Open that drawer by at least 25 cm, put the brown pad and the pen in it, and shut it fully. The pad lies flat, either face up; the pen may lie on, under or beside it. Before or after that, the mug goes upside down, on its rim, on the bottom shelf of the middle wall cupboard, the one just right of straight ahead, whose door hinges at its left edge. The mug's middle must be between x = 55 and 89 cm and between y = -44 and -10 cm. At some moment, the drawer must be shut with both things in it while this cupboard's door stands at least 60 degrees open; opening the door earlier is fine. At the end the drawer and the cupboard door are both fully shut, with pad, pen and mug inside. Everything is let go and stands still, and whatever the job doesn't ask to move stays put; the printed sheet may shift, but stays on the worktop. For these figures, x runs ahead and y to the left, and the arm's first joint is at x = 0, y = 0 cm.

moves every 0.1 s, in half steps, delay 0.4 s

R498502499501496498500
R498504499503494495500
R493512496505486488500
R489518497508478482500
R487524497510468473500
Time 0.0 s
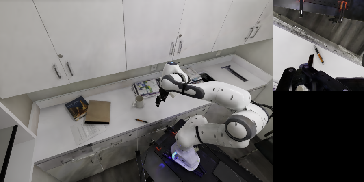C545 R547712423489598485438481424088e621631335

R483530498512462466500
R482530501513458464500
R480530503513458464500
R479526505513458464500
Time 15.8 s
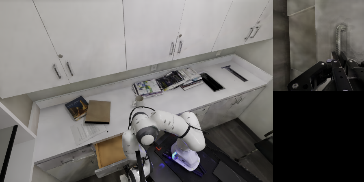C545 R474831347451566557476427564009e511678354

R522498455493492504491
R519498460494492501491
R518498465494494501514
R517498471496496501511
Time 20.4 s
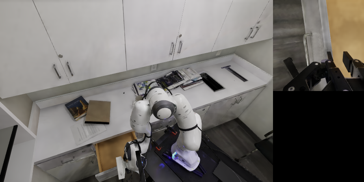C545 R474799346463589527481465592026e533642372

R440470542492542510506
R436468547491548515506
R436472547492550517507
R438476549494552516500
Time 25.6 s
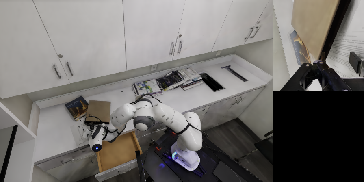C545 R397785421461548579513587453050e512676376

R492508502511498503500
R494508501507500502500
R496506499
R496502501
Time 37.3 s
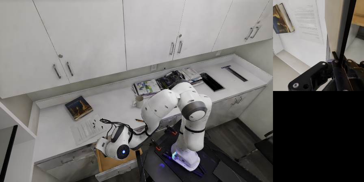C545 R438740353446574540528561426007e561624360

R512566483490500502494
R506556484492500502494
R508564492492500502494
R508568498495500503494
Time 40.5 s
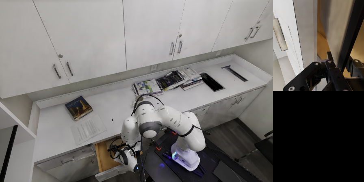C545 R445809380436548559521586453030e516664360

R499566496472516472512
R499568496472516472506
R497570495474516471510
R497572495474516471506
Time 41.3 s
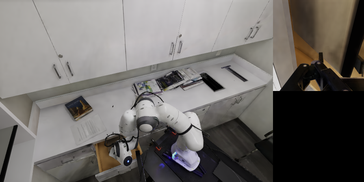C545 R447821382456572553530568433059e515667370

R498534468476506486500
R498526468479506489500
R496522468481504490500
R496520468482504492500
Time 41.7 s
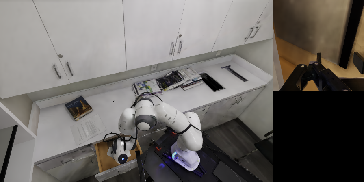C545 R448827381467581548534557425063e514671374

R497518470482504492500
R498518474484504494500
R496516476484504494500
R495516481486504495500
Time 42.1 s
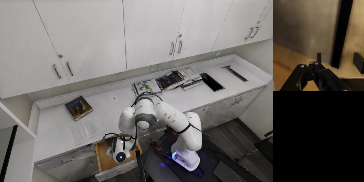C545 R450829377472586543535551421063e514671376

R496516483486504495500
R495514487489504497500
R495514487489504497500
R493514489491504496500
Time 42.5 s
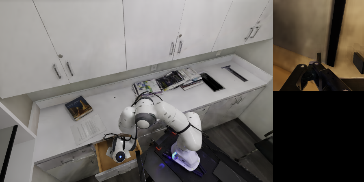C545 R450829375473588540536548420063e514671377

R493514487491504496500
R492514492493502498500
R490512494
R493508498
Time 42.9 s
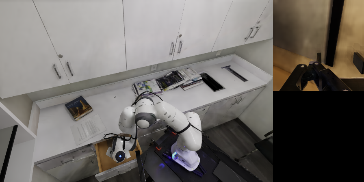C545 R450829375474589538536546419063e514672378

R496504499
hold
hold
hold
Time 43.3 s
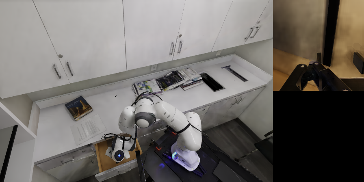C545 R450831373475590536536543417063e514673379

hold
hold
hold
hold
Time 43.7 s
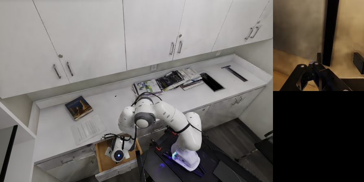C545 R449831373476590535536542417063e513673379

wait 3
R502484501
R502472501
R500436502500500500494
R503404503500500500494
R505366505500500500489
R511340510500500500494
R526332520498504499492
R541334533497508497500
R567352553492516494500
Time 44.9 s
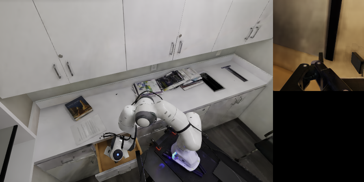C545 R447825373475590535536542417056e515669379

R586370571489520490500
R596400577489522490500
R596424577489520490500
R589440568490520492500
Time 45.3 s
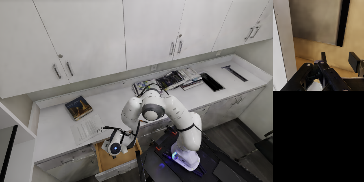C545 R446806374476591535534541416047e523655379

R569458546492514494500
R565462543494514493500
R566464547494516493500
R570462557492518494500
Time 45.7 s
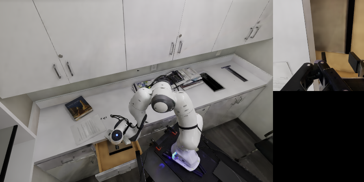C545 R457790387485594532526535410047e537640382

R560466549495514495500
R563466552493514498500
R565468554493514496500
R570468558493518496500
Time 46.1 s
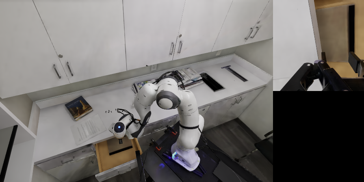C545 R466785395491595529519530407047e544635384

R557472547495514497500
R560472549493514498500
R562474550491516498500
R569474559491518498500
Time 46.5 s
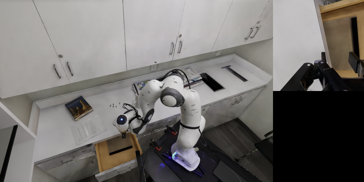C545 R473782402495596526513527405047e550632385

R557478547494514500500
R560480549494516501500
R562480548492518502500
R570480557490520501500
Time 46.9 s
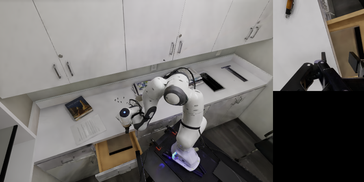C545 R481780411500597523506522403047e555629385

R557482547492516502500
R558486551490516502500
R562490550491518504500
R565494554489520505500
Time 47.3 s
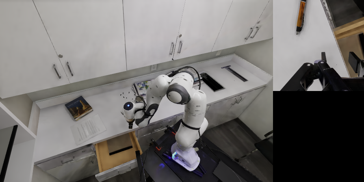C545 R491778420503598517496517402047e561627386

R555494546491518504500
R550498541493516504500
R542500535493514504500
R536500530493512506500
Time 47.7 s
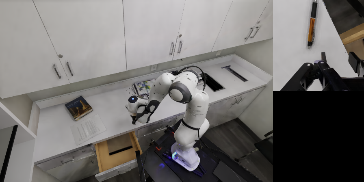C545 R499777429504599511487511402047e565626387

R534502527495510505500
R528502522495508503500
R523502517497508503500
R518502514497506503500
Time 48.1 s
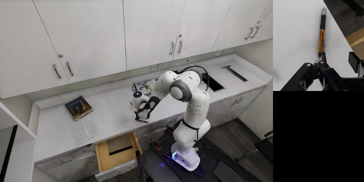C545 R507777435503600505479506403047e568626389

R516504513497506503500
R516506513497506503500
R514508513497506503500
R511508510
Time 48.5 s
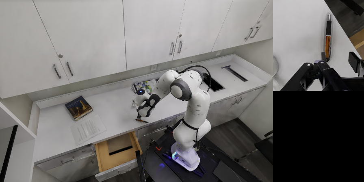C545 R511778439501600503474503403047e569626390

R505508505
R502508501
R500506500
R500506500
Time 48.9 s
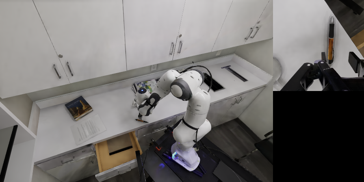C545 R513778441501600501472501404047e570626391

R499504502
R500504502
hold
hold
hold
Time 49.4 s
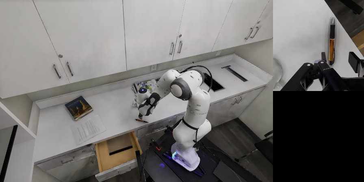C545 R513778441500600501471501404047e570626391

hold
hold
hold
hold
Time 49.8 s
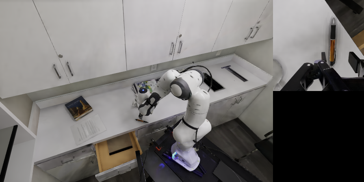C545 R514779441500600501471501404047e570626392

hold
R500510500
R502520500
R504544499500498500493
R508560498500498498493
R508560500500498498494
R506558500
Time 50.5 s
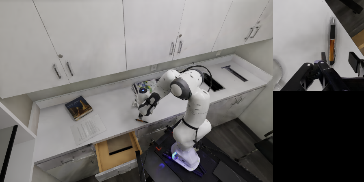C545 R513779441500600501471500404047e570627392

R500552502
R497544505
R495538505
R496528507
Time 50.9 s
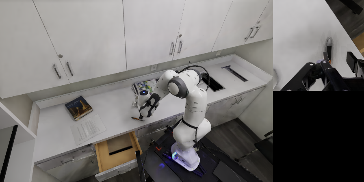C545 R515786440499600499472499404040e568629397

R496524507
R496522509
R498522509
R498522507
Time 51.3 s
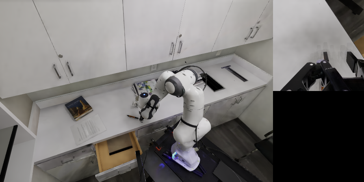C545 R515792440499600499472498404040e565633402

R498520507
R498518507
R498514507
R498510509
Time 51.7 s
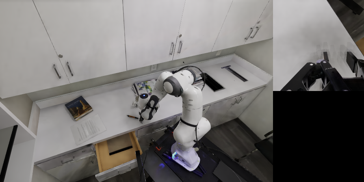C545 R515794440499600499472498404040e564634404

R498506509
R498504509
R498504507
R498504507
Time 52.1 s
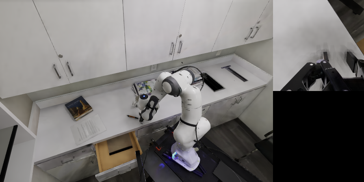C545 R515796440499600499472498404040e563635405

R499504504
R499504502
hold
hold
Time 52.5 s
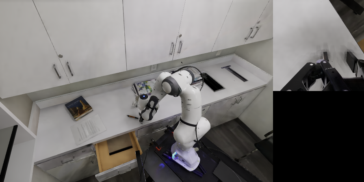C545 R515796440499600499472499404040e563636405

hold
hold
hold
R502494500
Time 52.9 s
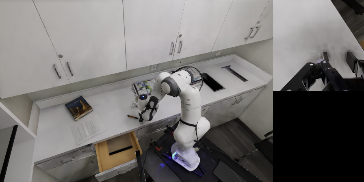C545 R514797441500600500472500404040e561636405

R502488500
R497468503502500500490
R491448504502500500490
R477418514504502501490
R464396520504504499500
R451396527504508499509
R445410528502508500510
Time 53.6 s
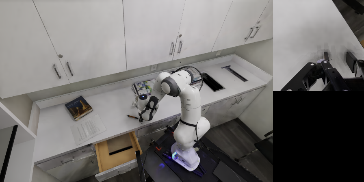C545 R514797441500600501472500404034e562636404

R447430526500508498508
R462456514496506499500
R465474509494506500507
R466484504494506500507
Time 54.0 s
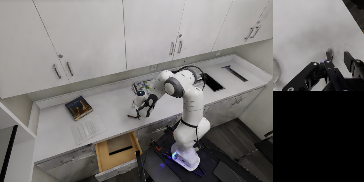C545 R508787445499600503471503404030e564632400

R466490504493504498506
R466496503491504498500
R467498500491504498500
R473500499492504500500
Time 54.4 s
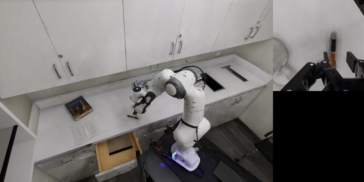C545 R501779450499600505468504405043e564631397

R476502496492504500500
R478504495492504500500
R478504495492504500500
R478504495492504500500
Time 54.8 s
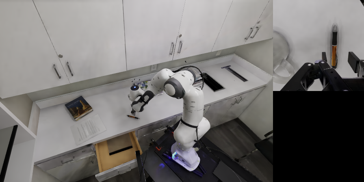C545 R497778452500600504467504406045e563632399

R482502492492504500500
R487500489494502500500
R491498488494502500500
R492496485494502500500
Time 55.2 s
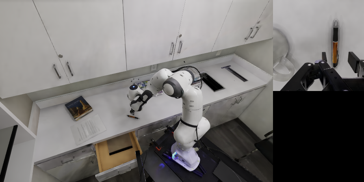C545 R495779453500600503466503406045e562633400

R495496487494502500500
R495496487494502500500
R495496489
R496496493
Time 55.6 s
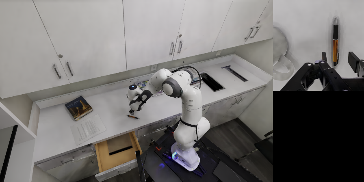C545 R493779454500600503465503406045e561634401

R499498496
hold
hold
R502498501
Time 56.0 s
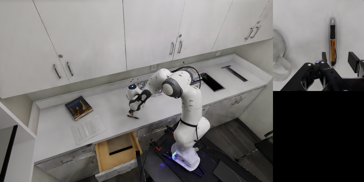C545 R492779452500600501464501407045e561634401

R503498503
R503498503
R503498503
hold
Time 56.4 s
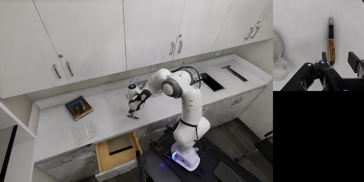C545 R492779452500600500464500407045e561634401

hold
hold
hold
hold
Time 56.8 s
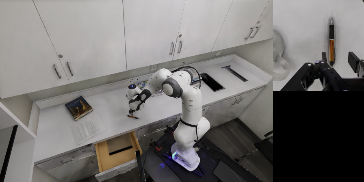C545 R492779452500600500465500406045e561634401

R501510498500498500500
R501520498500494500500
R503544495500488500495
R505562495500486500495
R503564497502486500500
R503564503504488501500
R500558506504490501500
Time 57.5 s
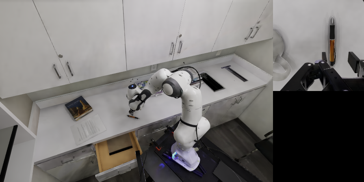C545 R493779452500600500466500406045e561634402

R498552509504492501500
R496546509504492501500
R492536510507494502500
R492532510507494502500
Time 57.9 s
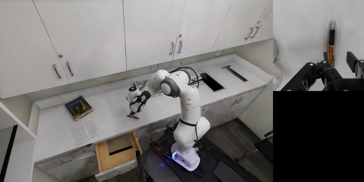C545 R494787450501600498471498404040e559637405

R492530510507496502500
R494530508506496500500
R494530510506498500500
R494528508
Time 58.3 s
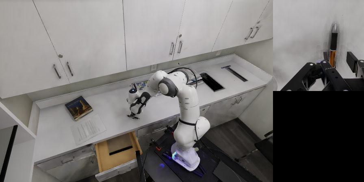C545 R494792450501600498473498404040e557640408

R494524508
R494520508
R494516510
R494514510
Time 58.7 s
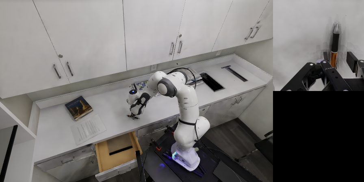C545 R494794450501600498474498404040e556641409

R494512510
R494512508
R495512505
R496508501
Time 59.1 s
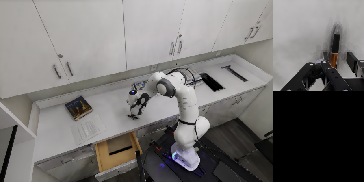C545 R494795450501600498474498403040e555642409

R496504501
hold
hold
hold
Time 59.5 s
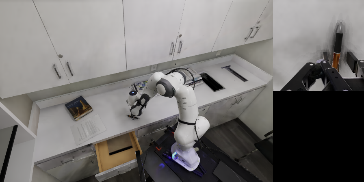C545 R494797451500600500475500403040e554643410

hold
hold
R502500500500500500461
R502500500500500500461
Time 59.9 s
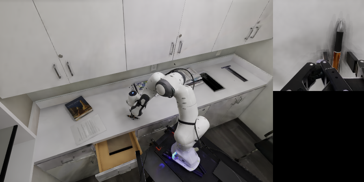C545 R493797451500600501474501403040e554643410

R502500500500500500463
R504500499498500500473
R503502497498500500483
R503502497498500500489
R503502497498500500489
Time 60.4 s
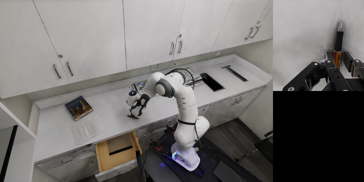C545 R493797452500600501474501403023e554643410

R503502497498500500489
R503502497
R503502497
R503502497
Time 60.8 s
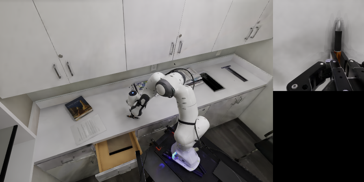C545 R493797452500600501474501403012e554643410

R503502497
R501502496
R501502496
R501502496
R501502496
R501502496
R501502496
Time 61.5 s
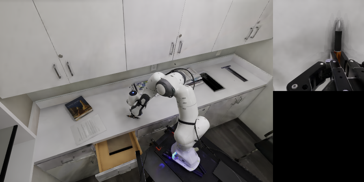C545 R493797452500600501473501404012e554643410

R501502496
R501502496
R501502496
R501502496
